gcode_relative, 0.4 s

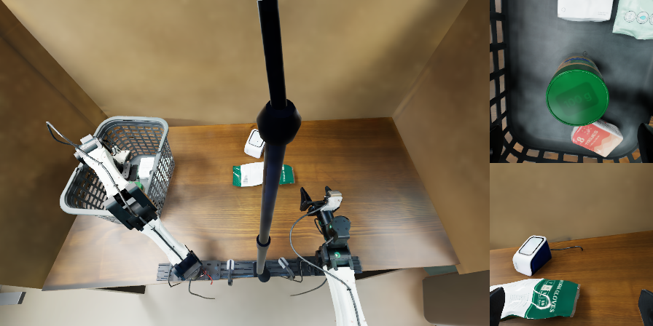R 247 -230 185, 99 12 -3, 11 -98 -19, 102. L 331 531 175, 11 5 -99, 1 -100 -5, 94. Camera -124 41 993, 53 0 -85, -3 -100 -2

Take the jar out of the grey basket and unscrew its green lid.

T2 G91 G1 X1.6 Y-0.7 Z-46.1 A-2.3 B2.6 C-0.1 S93.9
